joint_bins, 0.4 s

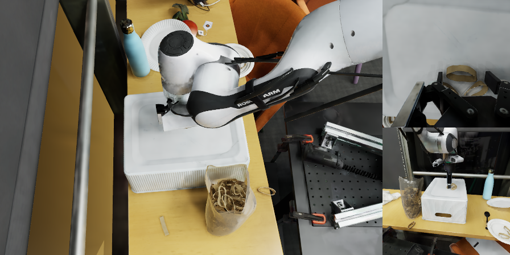R joints -7 38 0 -89 0 127 69, 697 -88 167, 0 0 -100, 97 25 0, 79. Camera 640 332 985, 4 -44 -90, -100 -6 -1

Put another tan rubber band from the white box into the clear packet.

128 126 128 126 128 128 128 214
